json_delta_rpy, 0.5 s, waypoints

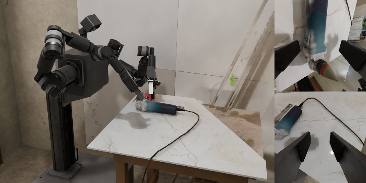R 429 -199 209, 50 30 -81, 50 -86 0, 38. L 400 95 109, 20 -63 -75, 10 -75 65, 80. Camera 946 -1679 806, -32 88 -34, 94 34 0

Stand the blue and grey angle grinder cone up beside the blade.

{"right": {"position": {"x": 0.0, "y": -0.2, "z": 0.0}, "rotation": {"roll": -0.1, "pitch": 0.0, "yaw": 0.0}}, "left": {"position": {"x": -2.7, "y": 5.3, "z": 2.3}, "rotation": {"roll": 0.7, "pitch": 0.6, "yaw": -0.1}, "grip": 0.91}}
